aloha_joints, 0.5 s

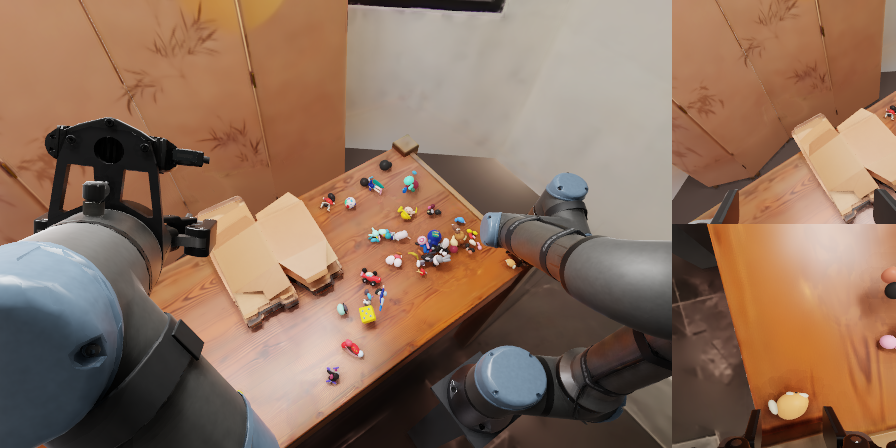R joints -128 -91 -136 -43 90 -118, 219 -615 51, 0 0 -100, 99 -17 0, 45. L joints -74 -54 -86 -86 71 41, 351 152 664, 72 -14 -68, -42 -86 -28, 87. Camera 19 110 1033, 48 -30 -83, -53 -85 0
[-1.296, -0.946, -1.501, -1.497, 1.241, 0.707, 1.00, -2.229, -1.594, -2.366, -0.750, 1.573, -2.063, 0.51]

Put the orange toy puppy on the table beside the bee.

[-1.296, -0.946, -1.501, -1.497, 1.241, 0.707, 1.00, -2.228, -1.675, -2.402, -0.636, 1.571, -2.061, 0.47]
